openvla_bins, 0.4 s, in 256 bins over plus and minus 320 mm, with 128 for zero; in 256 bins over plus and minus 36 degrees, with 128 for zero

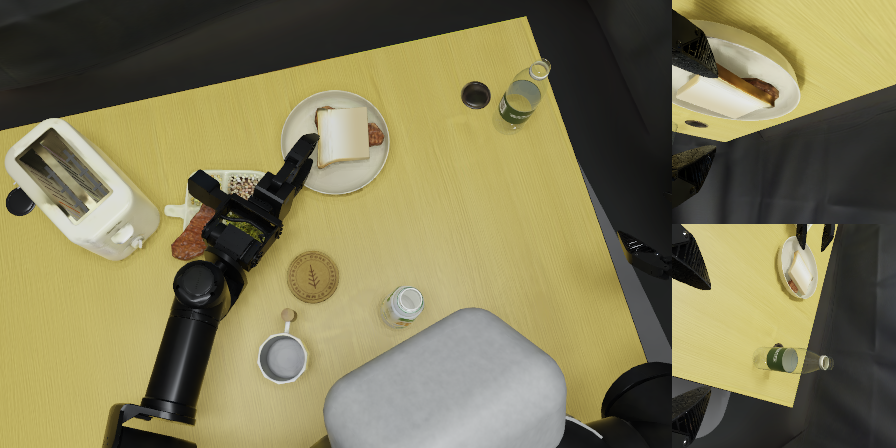R 457 -20 920, -49 -48 72, 79 -60 14, 92. L -41 -137 1107, 48 -69 55, 19 -52 -83, 68. Camera 1127, 0 -23 -97

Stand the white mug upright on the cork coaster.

128 128 128 128 128 128 255 126 129 119 128 129 128 255
